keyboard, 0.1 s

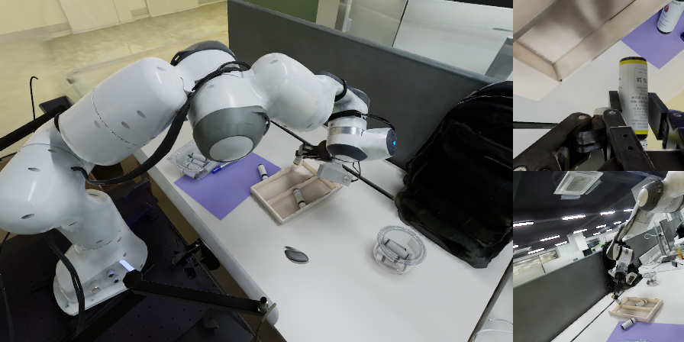R 164 649 744, -53 63 57, -83 -53 -19, 23. Camera 753, 0 70 71, 100 0 0

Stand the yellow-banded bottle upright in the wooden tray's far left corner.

> f3 i7 q6 l5 x23
